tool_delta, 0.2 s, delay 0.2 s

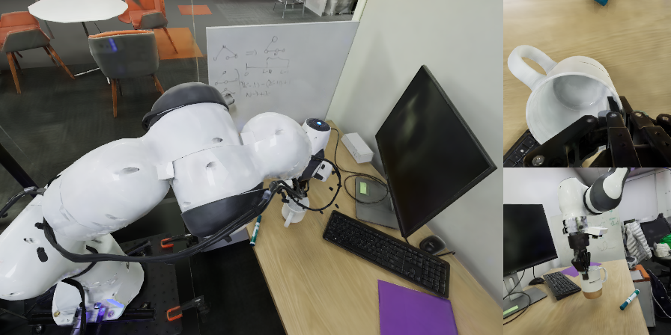R 214 755 565, -1 100 3, -23 -3 97, 7. Camera 892, 6 74 68, 100 -8 0

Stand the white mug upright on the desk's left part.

R522631494503499545493
